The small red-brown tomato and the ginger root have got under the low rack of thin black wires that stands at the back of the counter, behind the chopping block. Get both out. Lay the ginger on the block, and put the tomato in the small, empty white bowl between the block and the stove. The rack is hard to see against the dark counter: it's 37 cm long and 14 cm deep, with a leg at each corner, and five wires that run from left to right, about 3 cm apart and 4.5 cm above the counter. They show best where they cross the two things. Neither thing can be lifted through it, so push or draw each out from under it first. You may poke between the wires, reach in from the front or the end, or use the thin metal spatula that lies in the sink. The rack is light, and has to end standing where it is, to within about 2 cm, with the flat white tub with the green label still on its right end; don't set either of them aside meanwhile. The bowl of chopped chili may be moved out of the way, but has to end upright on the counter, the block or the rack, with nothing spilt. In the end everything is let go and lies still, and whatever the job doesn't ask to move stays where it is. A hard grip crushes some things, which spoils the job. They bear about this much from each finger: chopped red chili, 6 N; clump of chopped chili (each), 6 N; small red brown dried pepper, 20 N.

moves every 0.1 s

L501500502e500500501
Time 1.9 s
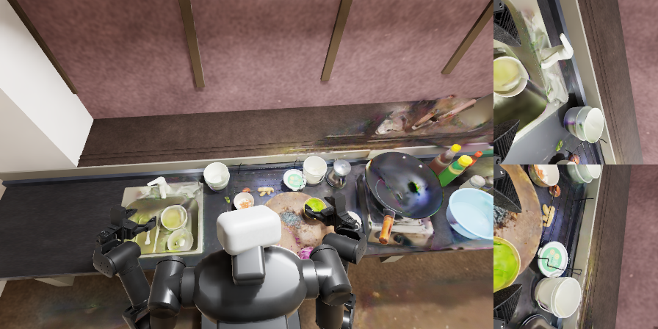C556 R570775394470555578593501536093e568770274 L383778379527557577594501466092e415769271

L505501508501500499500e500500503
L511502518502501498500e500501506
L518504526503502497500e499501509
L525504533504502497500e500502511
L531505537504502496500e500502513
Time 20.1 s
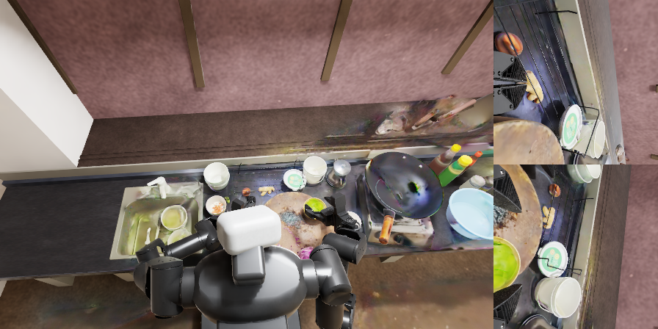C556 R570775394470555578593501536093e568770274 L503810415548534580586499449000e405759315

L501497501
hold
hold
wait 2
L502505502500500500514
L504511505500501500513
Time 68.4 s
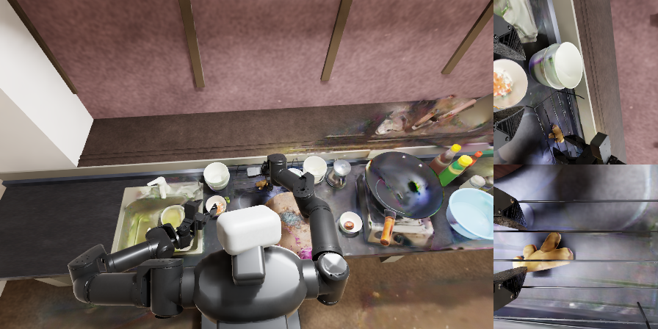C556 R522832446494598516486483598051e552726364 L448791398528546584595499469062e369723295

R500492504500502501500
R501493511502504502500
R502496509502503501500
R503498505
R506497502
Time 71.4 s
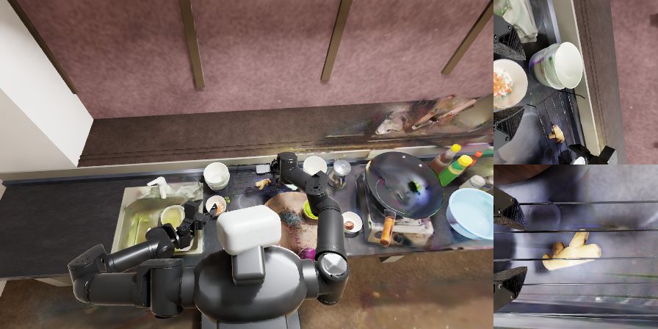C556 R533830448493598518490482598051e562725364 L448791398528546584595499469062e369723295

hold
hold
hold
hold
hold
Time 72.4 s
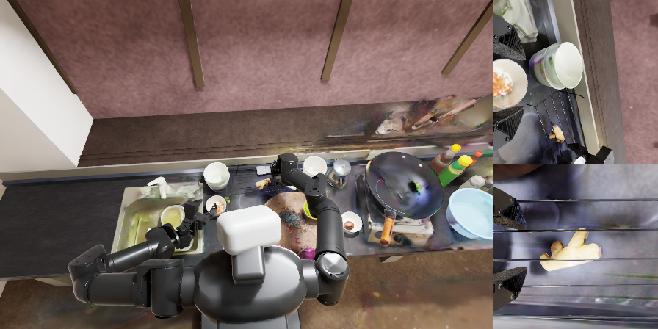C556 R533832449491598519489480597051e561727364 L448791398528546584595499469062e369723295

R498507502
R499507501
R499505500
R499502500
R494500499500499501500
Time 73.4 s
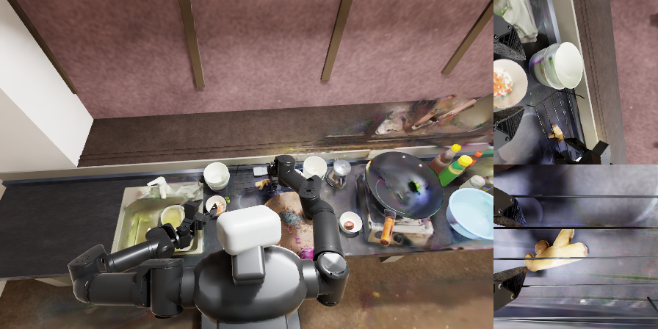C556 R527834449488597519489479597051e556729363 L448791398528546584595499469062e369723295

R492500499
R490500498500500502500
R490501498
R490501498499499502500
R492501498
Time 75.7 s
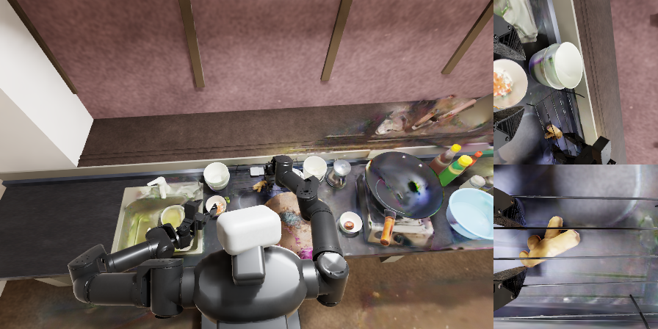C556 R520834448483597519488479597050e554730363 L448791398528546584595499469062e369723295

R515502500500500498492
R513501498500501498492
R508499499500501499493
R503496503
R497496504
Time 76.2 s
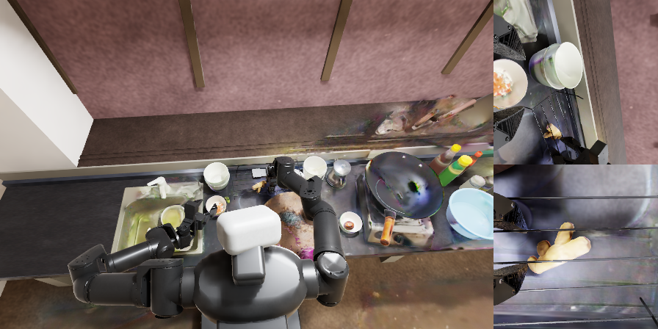C556 R523836446485597518489480597042e557730363 L448791398528546584595499469062e369723295

R492496504501500501500
R488496504
R489497503
R489497502501500501500
R489497502
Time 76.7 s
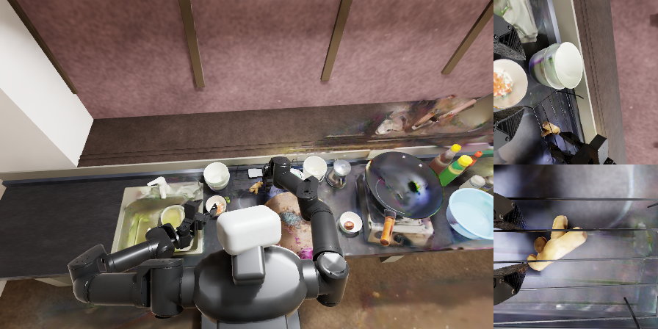C556 R517835446483597518488480597042e553730363 L448791398528546584595499469062e369723295

R490497503501500502500
R490497503
R495498503
R498497504
R499497504
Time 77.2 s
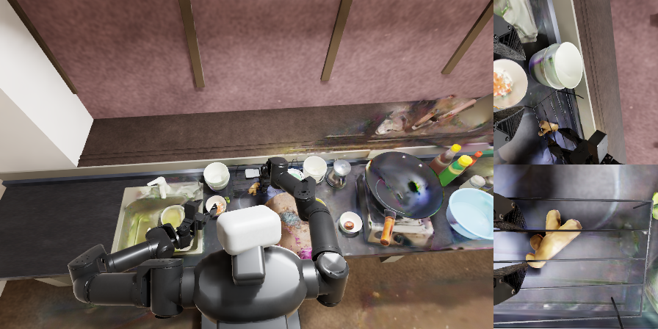C556 R513835445481597518488480597042e551730363 L448791398528546584595499469062e369723295

R499497504
R497497503501500501500
R496498503
R497498503
R499498503
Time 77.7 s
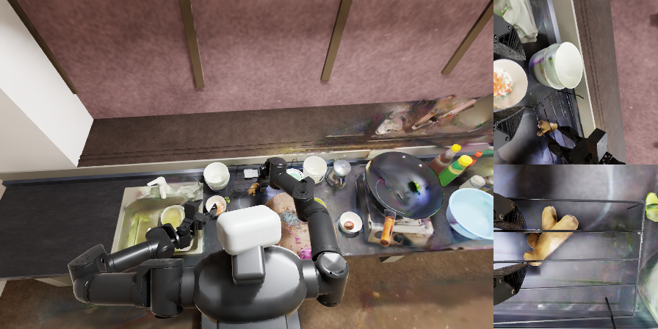C556 R510835445480596518488479597042e550730362 L448791398528546584595499469062e369723295

R502497504
R503497504
R503497504
R502497504
R502497504
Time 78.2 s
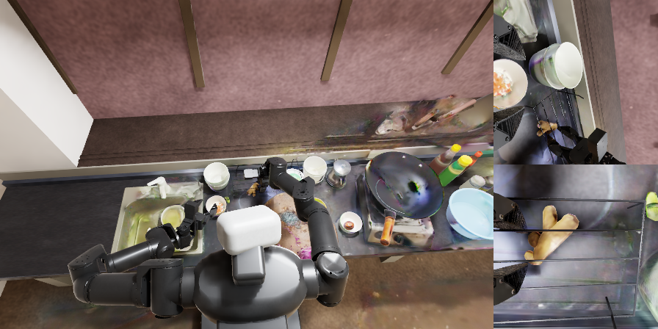C556 R510835445480596518488479597042e550730362 L448791398528546584595499469062e369723295

R501498503
hold
hold
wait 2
R501497499
R501495498
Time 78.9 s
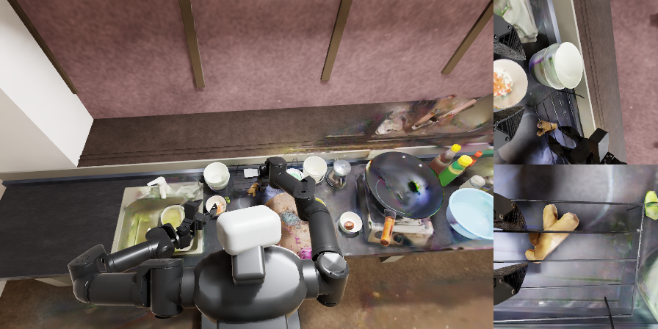C556 R511834446480596519488479597042e551730363 L448791398528546584595499469062e369723295

R502494498
R502494497
R502494498
R502494498
R501496498
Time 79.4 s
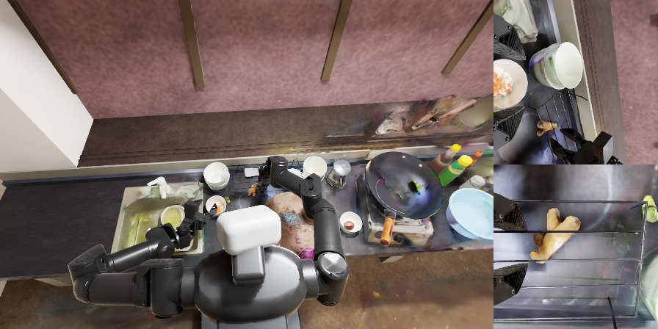C556 R511831445480596519488479597042e557727364 L448791398528546584595499469062e369723295

hold
R500500500500501500494
R500501500500501500494
R500501500500500500489
R500501499500500500491
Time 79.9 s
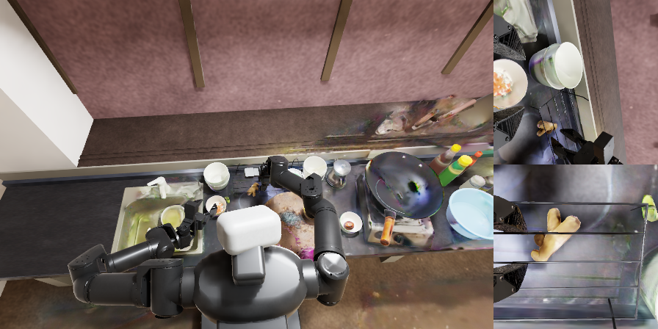C556 R512831445480596519488478597038e558727364 L448791398528546584595499469062e369723295

R500501499499500500494
R500500499499500500494
R502501501500501500504
R503501502500502500500
R505500502500503500500
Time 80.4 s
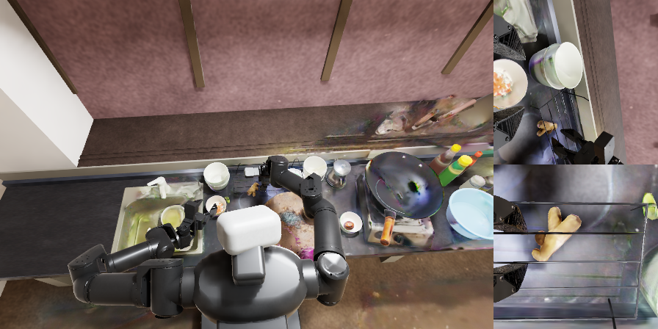C556 R512831445481596519490479597038e557727364 L448791398528546584595499469062e369723295

R505500502500503500500
R504500502500503500500
R505500503500503500500
R503501502
hold
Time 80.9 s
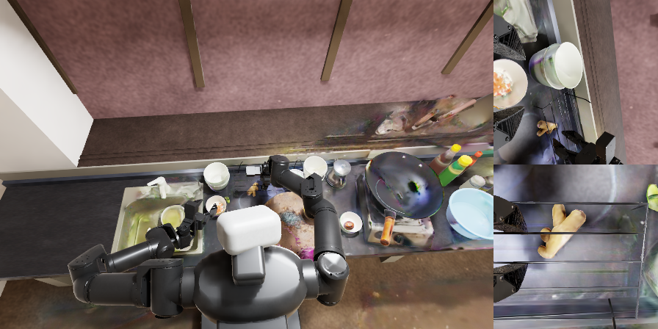C556 R514831446482596520494478597038e557727364 L448791398528546584595499469062e369723295

R500501500499500500514
R499500499499500500508
R500500499500500500505
hold
hold
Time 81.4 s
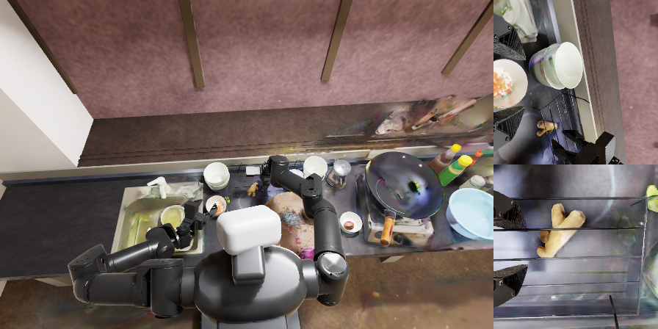C556 R514831446482596520494479598045e558727364 L448791398528546584595499469062e369723295

hold
R501495499
R502490498
R502483499
R502479499
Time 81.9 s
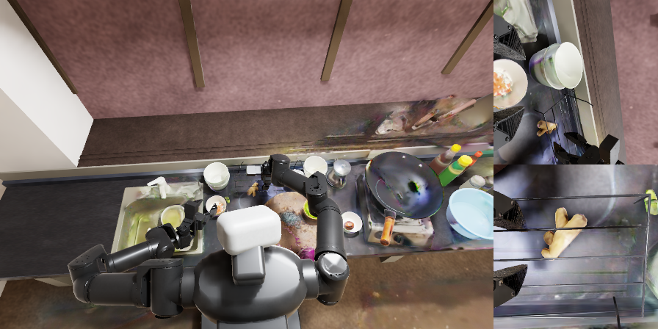C556 R515827445482596519494479598045e562725364 L448791398528546584595499469062e369723295

R502477498
R503477497
R501486499e512496499
R500495500e504502499
R499502498
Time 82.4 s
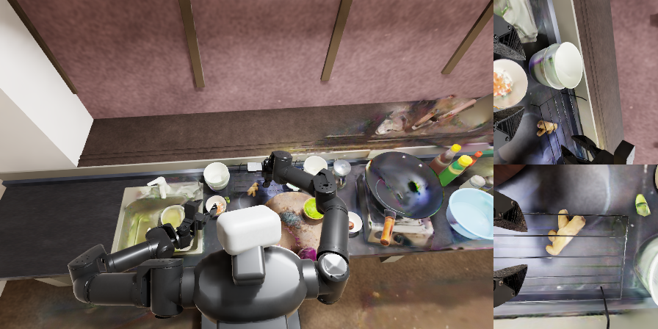C556 R516820445481596520494478597045e568721365 L448791398528546584595499469062e369723295

R501503498
R501501499
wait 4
R510481496500500500506
R519462494500500500506
R524450498501500501511
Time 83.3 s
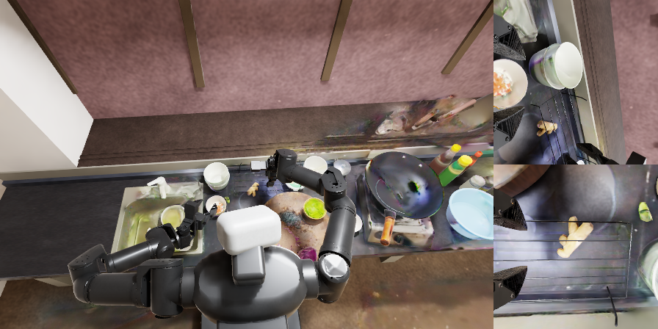C556 R522811442482597519494480598050e577716364 L448791398528546584595499469062e369723295

R523451496501499501509
R532459495502500500515
R538465495502500499511
R539478494502500498516
R535486497503500498512
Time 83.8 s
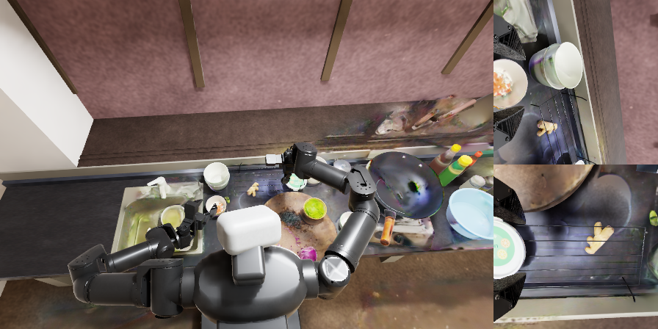C556 R539795439483596522494477597069e594706357 L448791398528546584595499469062e369723295

R532491496502500499508
R533492496502501499512
R534492497502501498509
R530493497501500498507
R518494499
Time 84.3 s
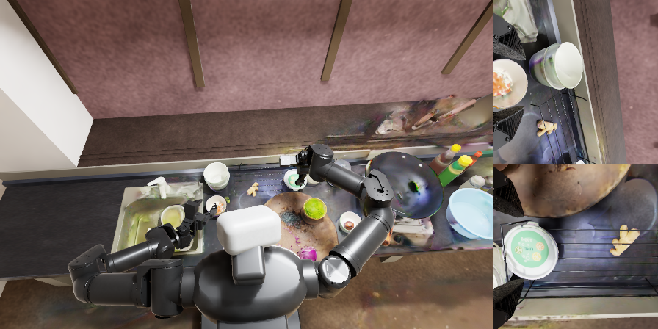C556 R555792437486596524494475597083e604703350 L448791398528546584595499469062e369723295

R515495499501500500510
R515495498502500500509
R517496499501500499508
R512496500
R510496500
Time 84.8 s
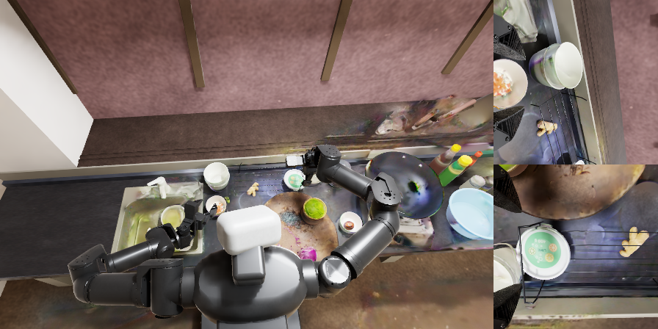C556 R562790436487596525494474596092e608702347 L448791398528546584595499469062e369723295

R510497500501501499500
R507498500
R504498500
R505498501
R505497501
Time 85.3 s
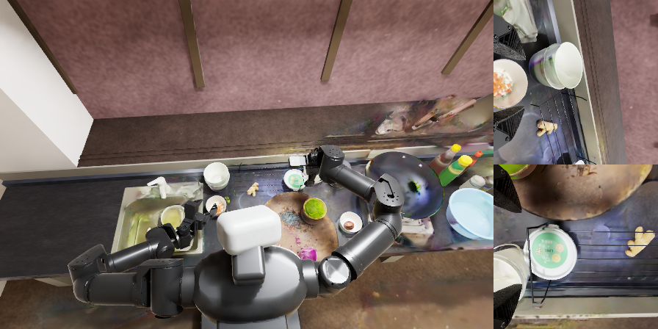C556 R565790436488596526494474596092e609702345 L448791398528546584595499469062e369723295

R506497501
R504498501
R502499501
hold
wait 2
L501502502e501503502
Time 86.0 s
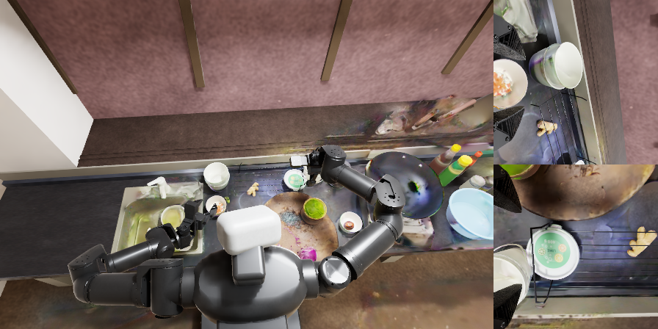C556 R567789436488596526494474596092e610702345 L448791398528546584595499469062e369723295

L504506508501499500500e505511505
L509512516502498500500e510523510
L514519522502497500500e517533515
L520523526502496500500e524540518
L527526529503496499500e531545520
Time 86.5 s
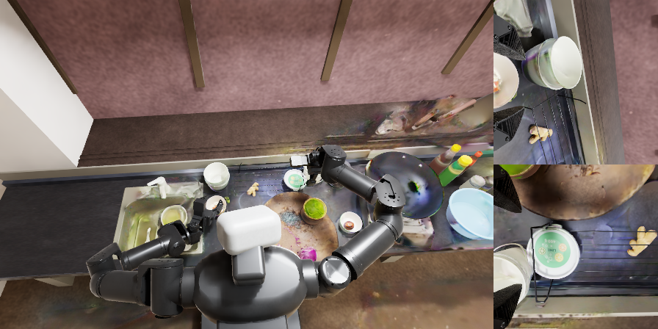C556 R567789436488596526494473596092e610702345 L455799409523543587597501474062e378738302

L534528530503495498500e539547520
L539531527501495499500e546546520
L545530524500495499500e551543518
L548527521500495499500e555538516
L551525516500495499500e557533514
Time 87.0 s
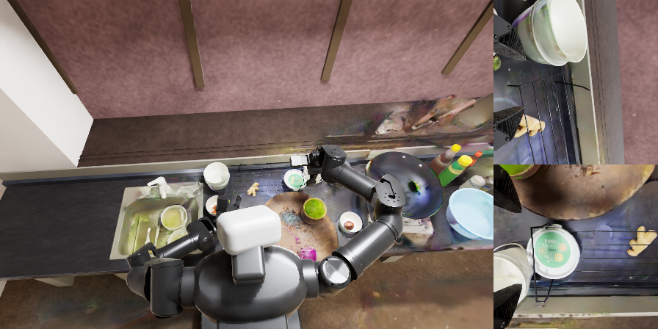C556 R567789436488596526494473596092e610702345 L476813421515540590599500483062e401759311

L550522511499495499500e555526511
L548518506498497499500e550519508
L541512503498498500500e542513506
L530508502e532509504
L519505501499499499500e520505502
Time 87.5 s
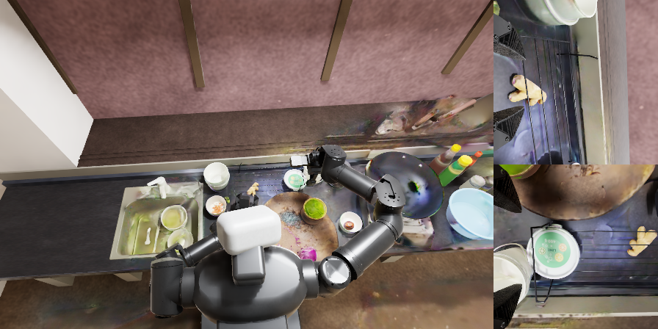C556 R567789436488596526494473596092e610702345 L496820424512542590599500487062e422767315

L507503500e508502501
hold
hold
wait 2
L500506500
L499512500
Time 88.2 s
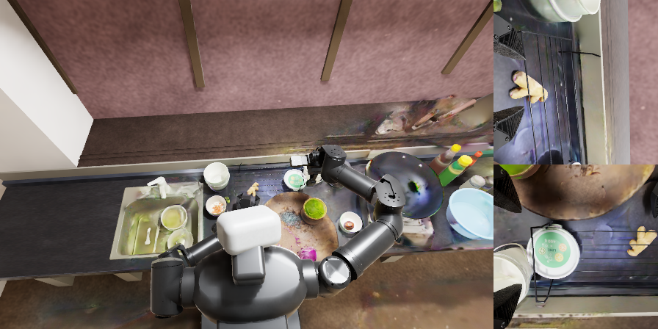C556 R567789436488596526494473596092e610702345 L496821424511542590599499488062e425767315

L499516498
L500512498
L501511498500500501506
L501513499500500501506
L501516498
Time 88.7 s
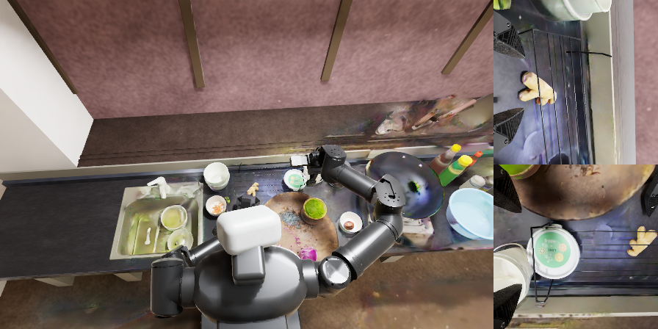C556 R567789436488596526494473596092e610702345 L496827424511542590599499488067e427768314

L501511499
L502510501
L503511503
L502512504e508498508
L501507503e504497508
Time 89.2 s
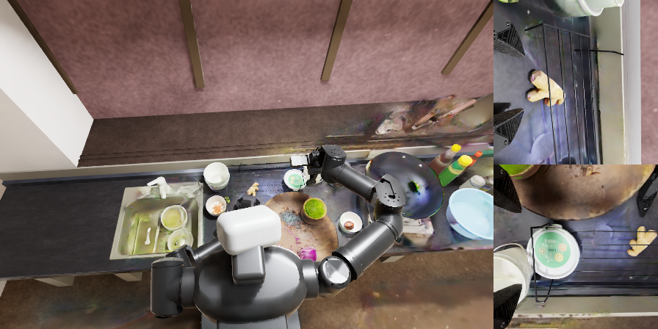C556 R567789436488596526494473596092e610702345 L496833425511542590599499489068e431768315

L502503506
L503502508
L504500509
L503500508
L502500507
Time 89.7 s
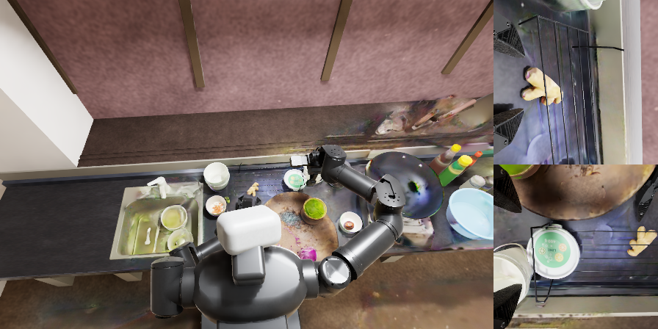C556 R567789436488596526494473596092e610702345 L498834428511542590599500488068e434767318

L501500506
L501500507
L502499507
L502499506e502495509
L501499505e501495509
